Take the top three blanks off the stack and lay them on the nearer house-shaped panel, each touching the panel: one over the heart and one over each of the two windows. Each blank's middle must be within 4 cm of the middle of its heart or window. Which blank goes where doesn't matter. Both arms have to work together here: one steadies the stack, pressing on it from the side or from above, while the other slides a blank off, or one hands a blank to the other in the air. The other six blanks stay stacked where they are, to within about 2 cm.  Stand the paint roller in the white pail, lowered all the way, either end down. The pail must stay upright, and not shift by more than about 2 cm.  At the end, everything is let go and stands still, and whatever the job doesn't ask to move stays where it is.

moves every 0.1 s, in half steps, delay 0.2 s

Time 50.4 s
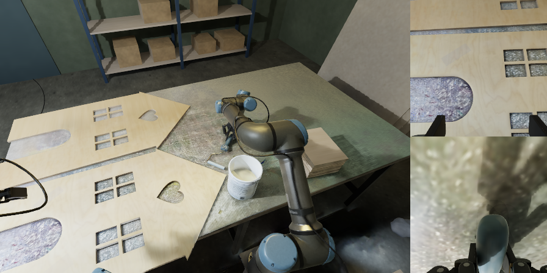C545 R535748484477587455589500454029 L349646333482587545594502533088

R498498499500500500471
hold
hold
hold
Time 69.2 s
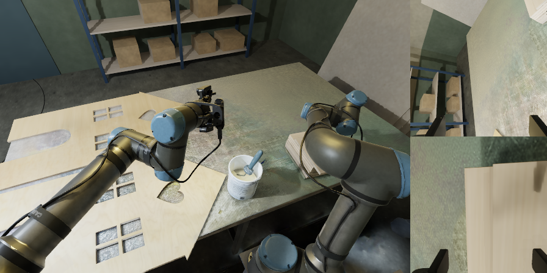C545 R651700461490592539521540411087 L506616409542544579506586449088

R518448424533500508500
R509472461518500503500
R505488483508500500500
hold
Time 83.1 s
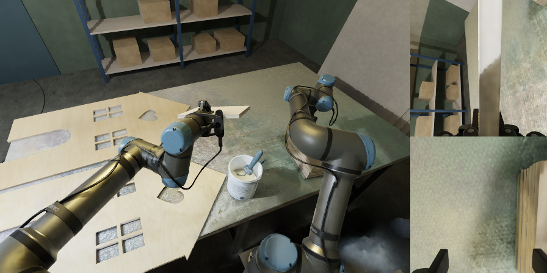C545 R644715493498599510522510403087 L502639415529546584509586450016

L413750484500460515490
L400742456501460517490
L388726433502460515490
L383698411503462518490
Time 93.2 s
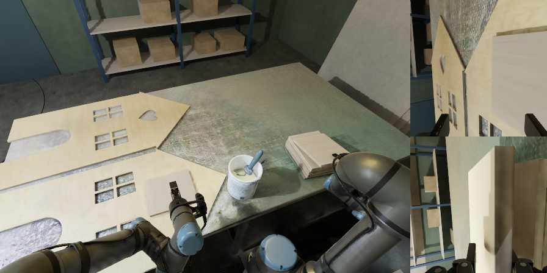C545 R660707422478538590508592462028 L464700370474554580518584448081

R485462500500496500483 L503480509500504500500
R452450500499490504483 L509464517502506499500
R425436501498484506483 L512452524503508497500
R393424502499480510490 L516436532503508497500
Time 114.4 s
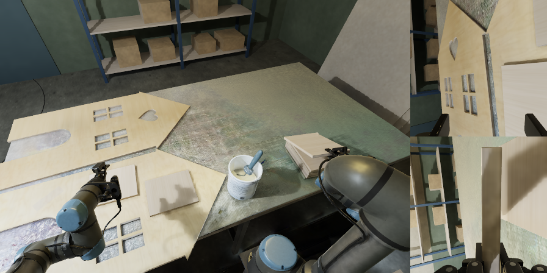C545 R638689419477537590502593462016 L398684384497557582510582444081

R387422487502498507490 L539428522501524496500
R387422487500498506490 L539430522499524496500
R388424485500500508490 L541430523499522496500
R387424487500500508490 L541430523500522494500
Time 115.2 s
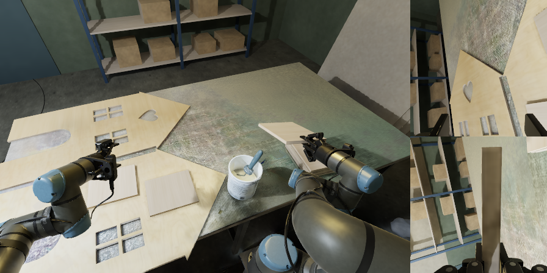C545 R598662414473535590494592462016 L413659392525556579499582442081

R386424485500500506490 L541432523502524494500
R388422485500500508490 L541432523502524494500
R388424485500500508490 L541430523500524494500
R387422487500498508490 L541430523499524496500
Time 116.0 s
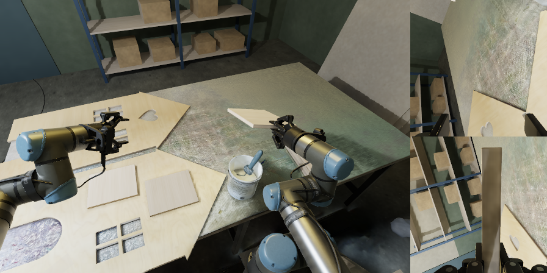C545 R559638410469534589486591461016 L426635399549554569489582444081

R468472495 L510480507501508498500
R504498499
R498496499
R500496500
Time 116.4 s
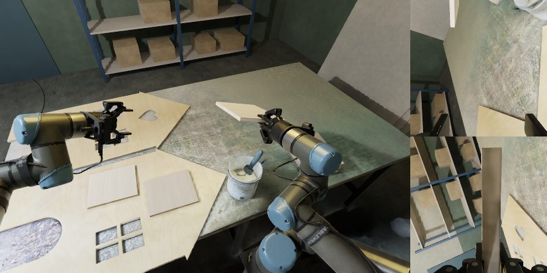C545 R548630408468533589483590461016 L430628401556553564486582445081

hold
hold
hold
R460472494501500502490 L514476508501508498500
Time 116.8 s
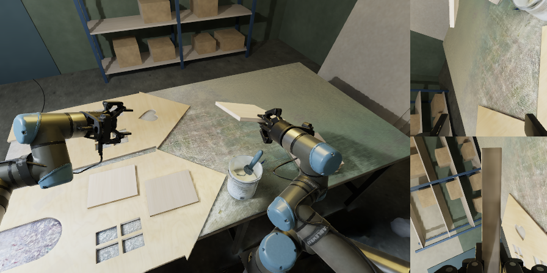C545 R548629408468533589483590461016 L430628402556553564486582445081

R419446491500500506490 L529450515499516496500
R384422484500498508490 L542430521500524494500
R389424488500498508490 L544432519500524494500
R388424485500498508490 L544432519500524494500
R389426488500500508490 L544432519500524494500
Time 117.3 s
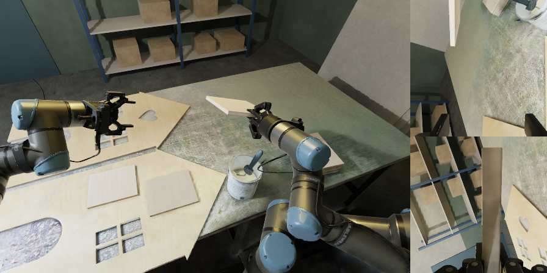C545 R534620407467532589481590461016 L435620404563552558482582446081

R385426487500500508490 L542432521500524494500
R387428487500500508490 L542432521500524494500
R387428487500498508490 L542432519500524494500
R387428487498500508490 L542432519499524496500
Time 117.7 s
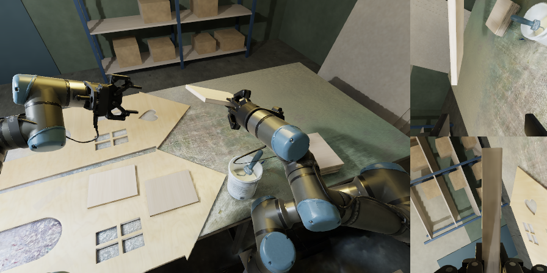C545 R514606404465530589476589460016 L442607408573549548478583449081

R387428487498500506490 L542432519499524496500
R386428485498500506490 L542432521499524496500
R391430486500498506490 L542436521500522494500
R395432488500500508490 L540438520500522494500
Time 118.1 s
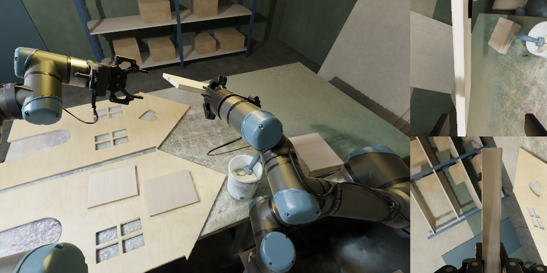C545 R491592401463529588472587459016 L450593412581546535472584453081

R421450491 L531454514499516496500
R443464494 L522466509499512496500
R475486499 L512486503
R490492499 L506494502
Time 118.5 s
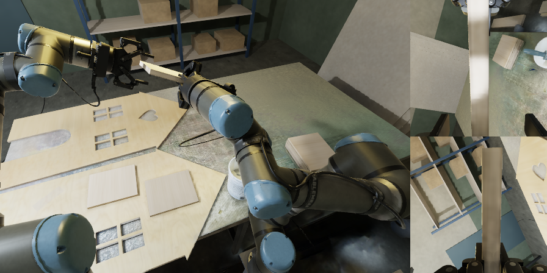C545 R476582400461528588469586459016 L456584415586544526470585456081

hold
hold
hold
hold
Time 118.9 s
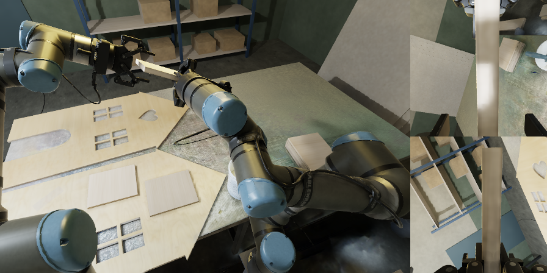C545 R474581399461528588469586459016 L456583415587543525470585456081

L502498499500500500460
L502496499500500500460
L502496499500500500460
L502496499500500500460
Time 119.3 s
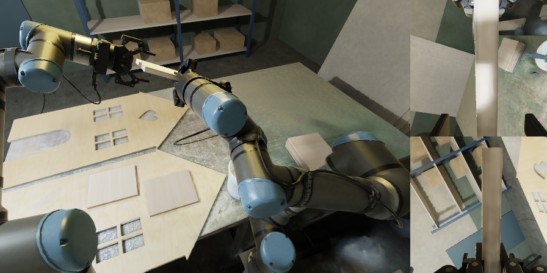C545 R475581399461528588469586459016 L456583415587543525470585456073

L500498500500500500460
L500498500500500500460
L500500500500500500471
L499500502500500500485
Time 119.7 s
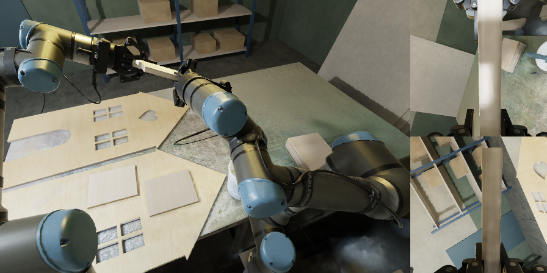C545 R475581399462528588468586459016 L457582415587543525470585456016

L499500502500500500485
L500500500499500502485
R500502500499498502540
R501500498499498502540
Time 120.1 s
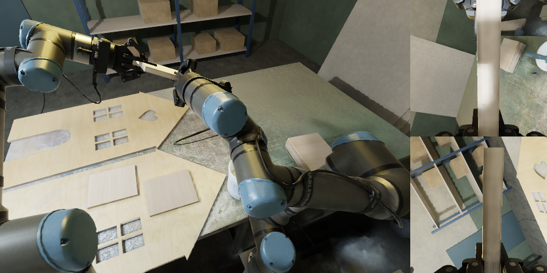C545 R475581399462528588469586459016 L457582415587543525470585456016

R501500496500500500540
R501500496501500498540
R501498498500500500540
R500500500499500502534
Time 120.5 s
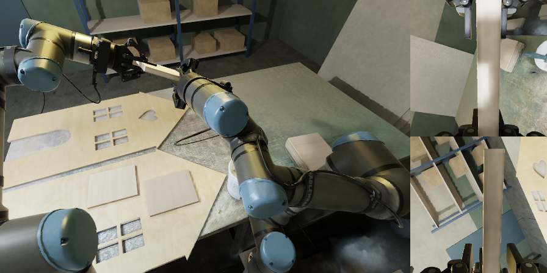C545 R475581399461528588468585459047 L457583415586544525470584456016

R498502499500500500520
R500502500500500500507
hold
hold
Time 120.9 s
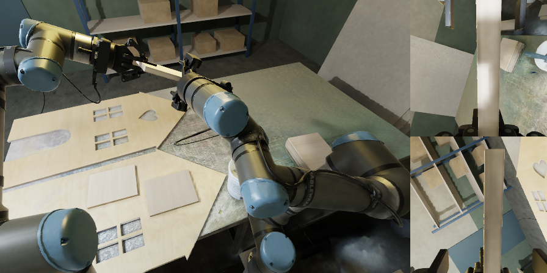C545 R475580399461528588468586459087 L457583415586544525470584456016

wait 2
L493504502
L477520508
L451546517501498504490
L424576523502496507490
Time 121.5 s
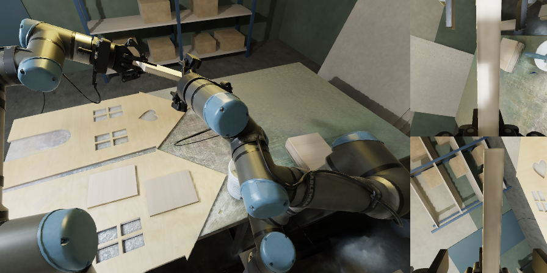C545 R475581399461528588468585459087 L456583415586544525470585456016

L399598524505496512490
L378618518505496512490
L361638511504498514490
L349656497504498514490
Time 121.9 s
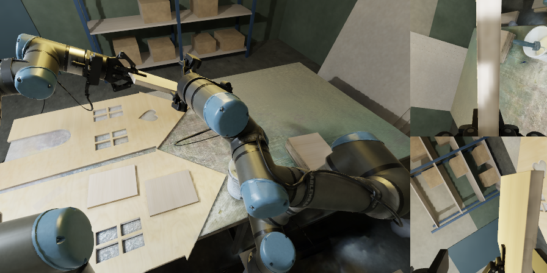C545 R475581399461528588468585459087 L443597419584547527467584457016

L341670480504498514490
L335684459505500512490
L340690436503502511490
L348694413503504509490
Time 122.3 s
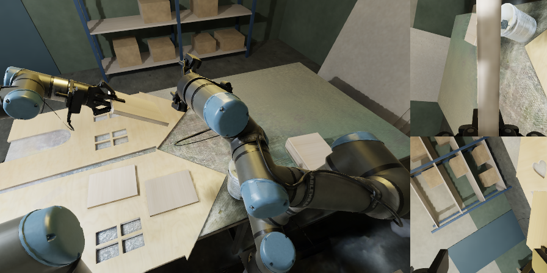C545 R475581399461528588468585459087 L416626418580553529460582458016

L365694391504504507490
L383692373507506506490
L407686357508506502490
L433676347508508500490
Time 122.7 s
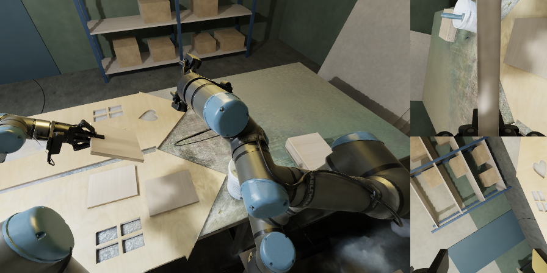C545 R475581399461528588468585459087 L387665400577557528455581462016

L458662341509508497490
L482648342510508495490
L504632347512508493490
L524614357512506493490
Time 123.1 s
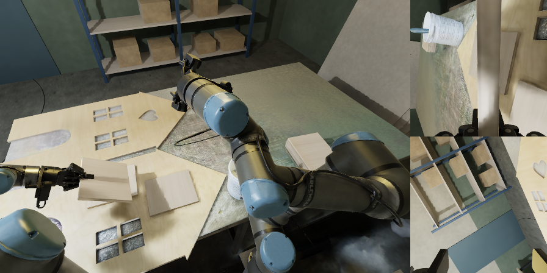C545 R475581399461528588468585459087 L378692375579555528454583467016

L539598370515506492490
L549580385515504492490
L552566401515504492490
L551550419512504493490
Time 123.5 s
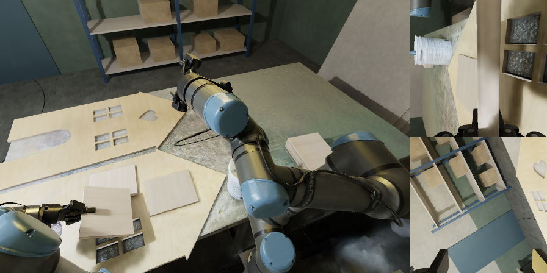C545 R475581399461528588468585459087 L383713350583548529457587476016

L548538437511502493490
L538526457510502495490
L524516474507500498490
L510506488
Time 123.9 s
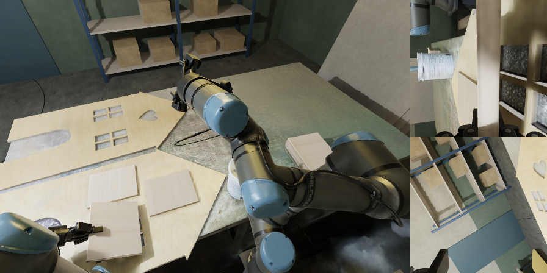C545 R475581399461528588468585459087 L392722336586541531461591485016

L504502495
hold
hold
hold
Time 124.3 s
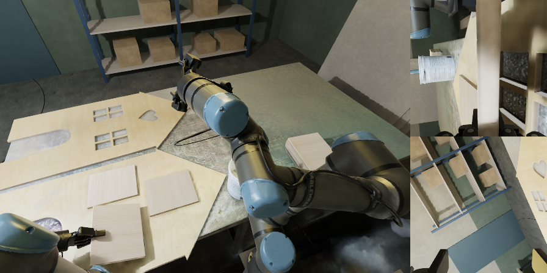C545 R475581399461528588468585459087 L394723334586541532461591486016

L501512496499500498490
L502522494
L501532496
L501530498
L500524500500502500540
L501514498500502500540
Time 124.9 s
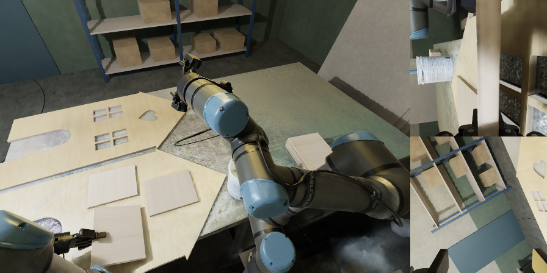C545 R475581399461528588468585459087 L394727334586540532462591486016

L497512497500502500540
L493514496500500500540
L487520494497500503540
L485520494496500507537
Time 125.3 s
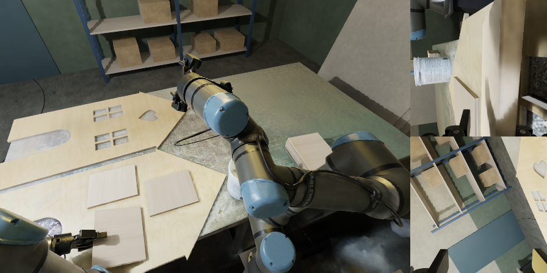C545 R475581399461528588468585459087 L393730334586540531462591486044

L481518492495500511525
L479516492496500513513
L478512491495500515500
L478508491493500517500
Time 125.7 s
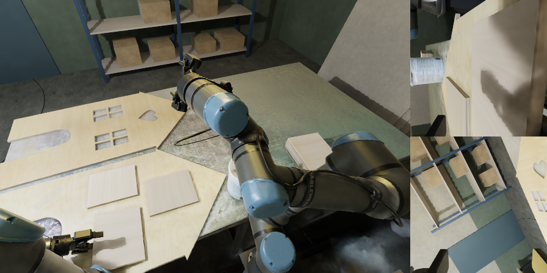C545 R475581399461528588468585459087 L390733333584545530458589484087

L476504491494500513500
L476502491497500510500
L472502490
L472502490
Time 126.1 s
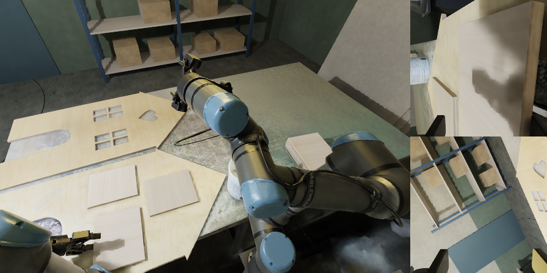C545 R475581399461528588468585459087 L386734331580553528450585481088

L470500489
L472498490
L470476489
L472456490
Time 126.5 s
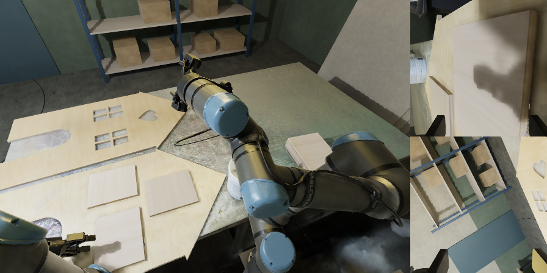C545 R475581399461528588468585459087 L381734329579554528449584481088

L474432490
L478424491
L481416492
L487416494
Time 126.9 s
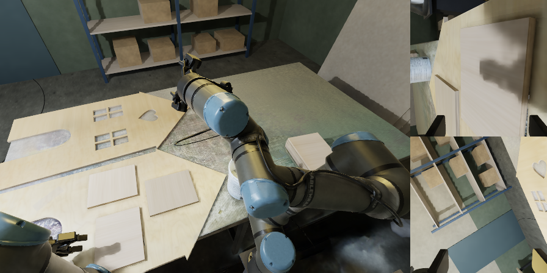C545 R475581399461528588468585459087 L376724327579554528449584481088

L490430497
L494446498
L496472499
L498488499
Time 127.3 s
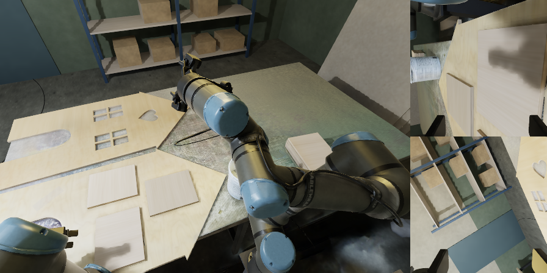C545 R475581399461528588468585459087 L374712327579554528449584481088

hold
hold
hold
hold
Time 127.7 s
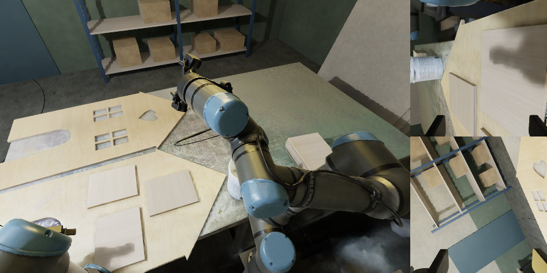C545 R475581399461528588468585459087 L374710327579554528449584481088

hold
hold
hold
hold
